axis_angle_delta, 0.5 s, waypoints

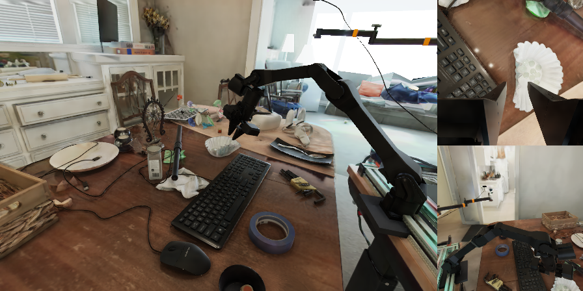R 490 -238 103, 36 2 -93, 64 -73 23, 30. Camera 381 535 411, 19 -89 -42, -97 -23 6

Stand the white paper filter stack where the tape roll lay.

position: -1.6 1.4 3.1; rotation: -0.21 0.17 0.96 0.2; gripper: 3.0
